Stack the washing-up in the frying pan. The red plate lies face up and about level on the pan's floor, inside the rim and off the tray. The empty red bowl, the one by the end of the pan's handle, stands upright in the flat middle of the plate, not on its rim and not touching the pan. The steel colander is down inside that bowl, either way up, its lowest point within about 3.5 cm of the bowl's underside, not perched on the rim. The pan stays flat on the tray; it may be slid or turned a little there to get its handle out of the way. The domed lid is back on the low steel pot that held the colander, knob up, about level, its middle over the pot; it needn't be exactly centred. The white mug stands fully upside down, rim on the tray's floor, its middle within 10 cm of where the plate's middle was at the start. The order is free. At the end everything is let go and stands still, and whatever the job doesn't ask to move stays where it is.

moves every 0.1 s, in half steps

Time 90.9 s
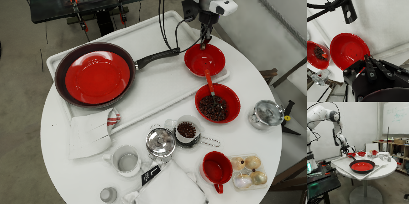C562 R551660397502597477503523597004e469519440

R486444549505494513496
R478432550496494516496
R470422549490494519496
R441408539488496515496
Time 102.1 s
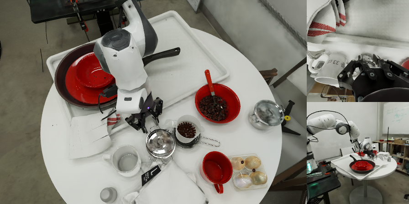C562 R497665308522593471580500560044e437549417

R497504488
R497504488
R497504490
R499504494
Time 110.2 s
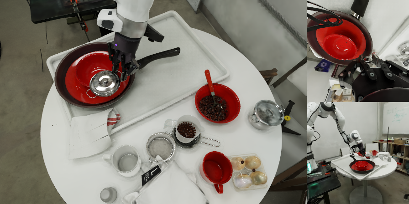C562 R468642347471592474570502429038e466506448

R410494644498574496490
R422506628498552496490
R430516612500534496490
R450510581499520494490
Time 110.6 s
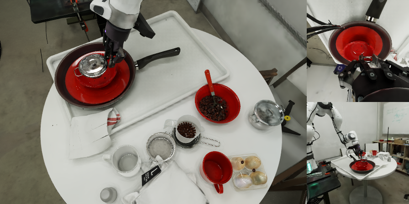C562 R457645365464592483548503412038e467502455

R469502553497512494490
R484494530495508493490
R492488519495508493490
R494488515495506493490
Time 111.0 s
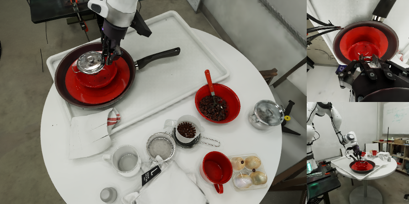C562 R455646368464592484546503411038e467501455

R494488515497506494490
R492490515497506494490
R494492513
R497494508
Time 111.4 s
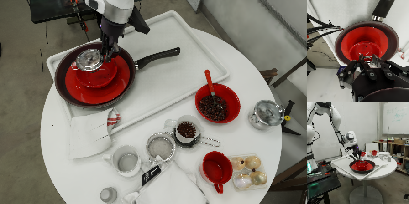C562 R454644370466593484543500410038e465499456

R500498504
R500500498
R500502496
R499502494
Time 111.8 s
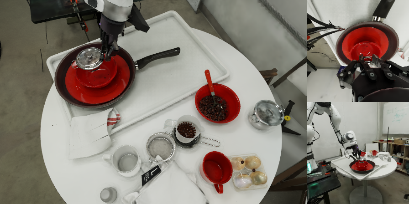C562 R454644370467593484543500410038e464498457

R499502494
R499502494
R499502494
R499502494
R499502494
R499502494
R499502494
R499502494
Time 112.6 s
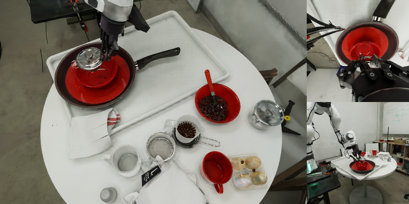C562 R454644370467593483544500410038e464498457

R498504496
R498504498
R498504498
hold
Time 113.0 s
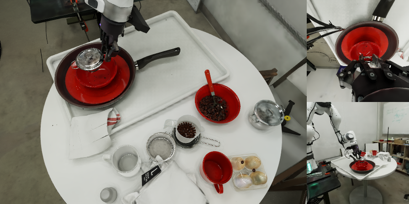C562 R454644370466593483544500410038e465498457

hold
hold
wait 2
R502522502
R503546504
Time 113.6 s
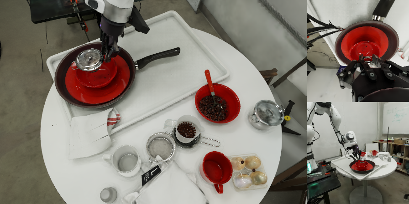C562 R454644370466593483544500410038e465499457

R505562505
R508572503
R508568501
R508560499
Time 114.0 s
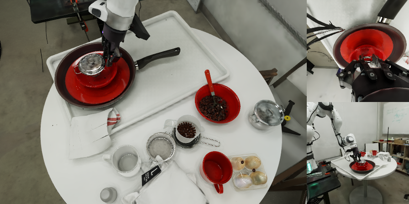C562 R454653371465592483544501410038e468504453

R508540497
R508524497
R508510497
R510504499
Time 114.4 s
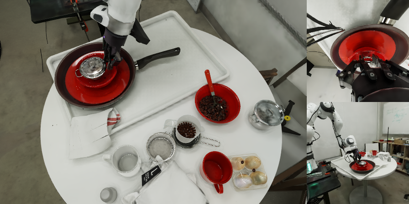C562 R453657370464592483545501410038e470508451

R510504501
R510504503
R508504503500500496514
R504502502502498498506
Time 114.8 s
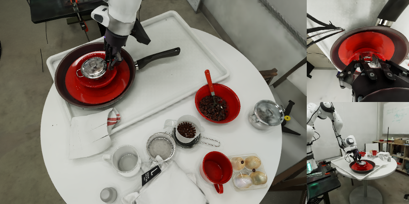C562 R455657370466592483543499410041e470508451

R502502502502498498506
R500500500
R498500500
hold
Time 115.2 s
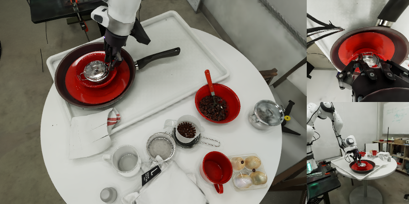C562 R454658370466593484543500410043e470508451

hold
hold
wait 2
R506482503
R509466505
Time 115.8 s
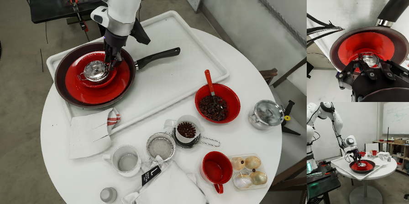C562 R455657370467593483544500410043e470508451

R505454505500500504500
R497446506497500506500
R475448503496502514494
R458454501496502520494
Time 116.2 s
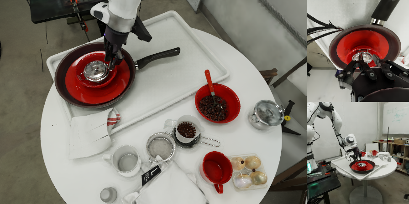C562 R455652367466592481544498410040e470506453

R442460499493502525490
R434466494490502529495
R448478498493502525500
R464488502494504519500
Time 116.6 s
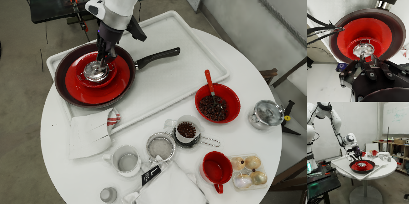C562 R449648366458588478545499411032e473506456

R477494503496504514500
R483494504497504510500
R486492502497504510500
R486490502497504508500
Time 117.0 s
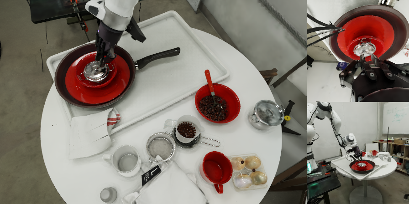C562 R447648366456587478545500411032e474506457

R490492503497504508500
R494496503498504504500
hold
hold
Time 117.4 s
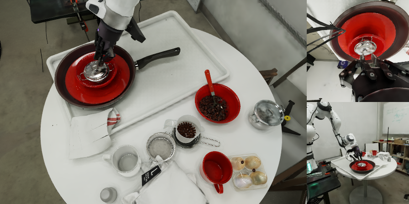C562 R447647366454586477544500410032e475506458

hold
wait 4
R496512500
R490524499
R484534498
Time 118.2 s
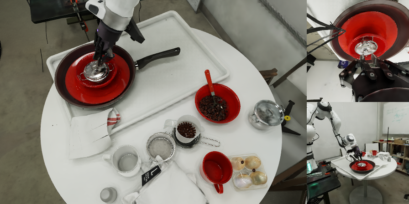C562 R445648367453585478543501410032e476507457

R482542496
R487544490
R492544487
R500532486
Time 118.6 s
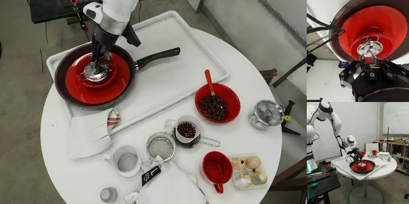C562 R441652367451585479543502410032e477510455

R506524485
R512516483497500496500
R514512486497500496500
R514512486497500496500
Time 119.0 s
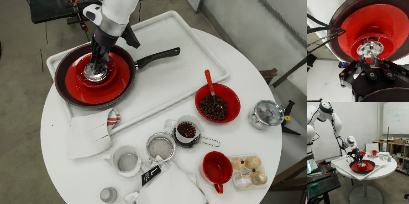C562 R441653367451585478543502410032e477511454

R512512487
R509512489
R505508493
R503506494500500496468
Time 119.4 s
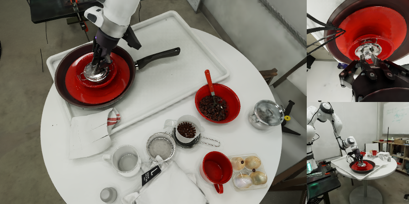C562 R442655366453585477544500410030e477513453

R502502498500500498468
R502498500500500498472
R500498502502498500482
R500498502502498500484
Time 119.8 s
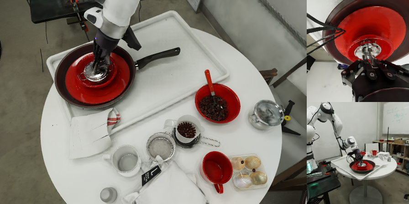C562 R443655365453585477543499410017e477513453

R500498502502498500484
R500498502502498500484
hold
hold
hold
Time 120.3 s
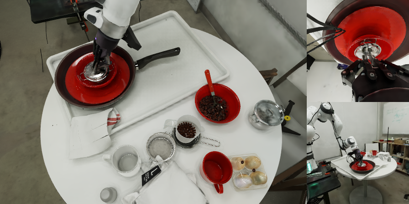C562 R443655365453585477544500410017e477513453

hold
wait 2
R502480500
R502462500500498500490
R516438482500488500490
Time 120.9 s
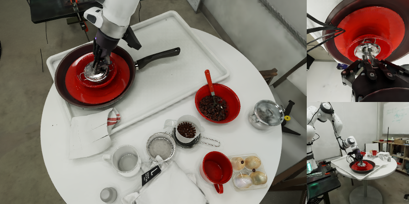C562 R443654364454586477545500411017e477512453

R530418467500478500490
R555422444502458500490
R576434425502444502490
R590454402500430502490
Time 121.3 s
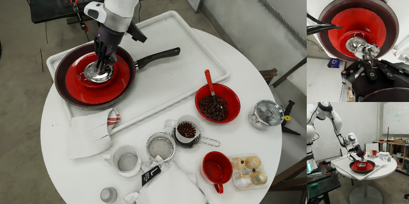C562 R452644356460586468562500421017e474508455

R598474387500422502490
R603490380500416502490
R604498374500414504490
R604504370498414504490
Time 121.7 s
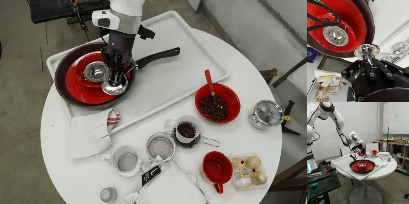C562 R467640340477586455588499452017e469509449

R607508368498412504490
R609514368498414504490
R609518368498414504490
R605526368498418504490
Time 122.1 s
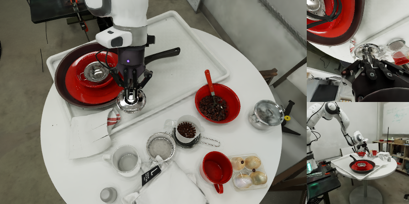C562 R483639322497586450600499493017e457514436

R600534369496422502490
R590548374498430502490
R583558377498436504490
R576570386500446504490
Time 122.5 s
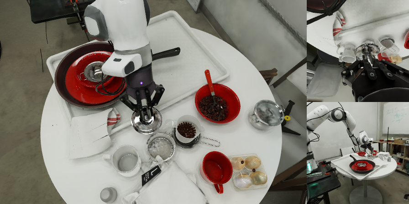C562 R494639307514586451597499526017e444525424

R573576396500452502490
R560588419500466502490
R550596438500478500490
R537600458500488500490
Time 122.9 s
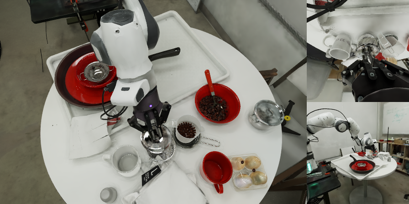C562 R502646294524585454589500546017e439546417

R531600476
R524590489
R521580496
R518562502
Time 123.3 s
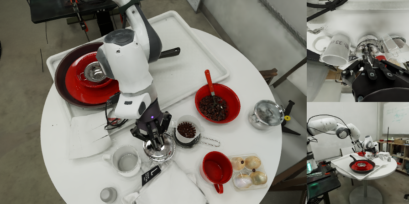C562 R503654291526585453588499548017e440558417

R519546506
R517536508
R517532512505500505490
R516532514505500505490
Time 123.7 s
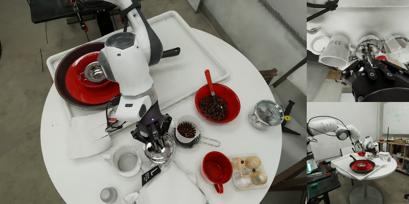C562 R504655290526585453588500548017e441561417

R516534516505500505490
R514532514
R509524509
R500512502
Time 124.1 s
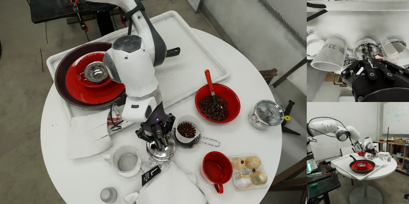C562 R507659292525586455588500548017e443564418

R492502497
R490502501
R492504501
R496504503
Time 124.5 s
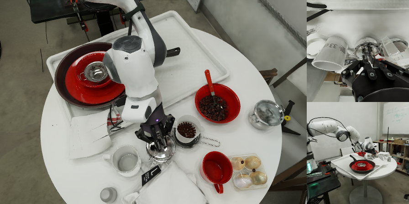C562 R506659291524586455588500548017e443564418

R498504504
R500502504
R502502504
R502502504
R502502504500500498514
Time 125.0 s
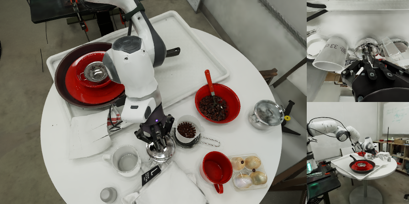C562 R505659291524586455588501548017e443564418

R502500504500500500506
R502500504500500500506
hold
hold
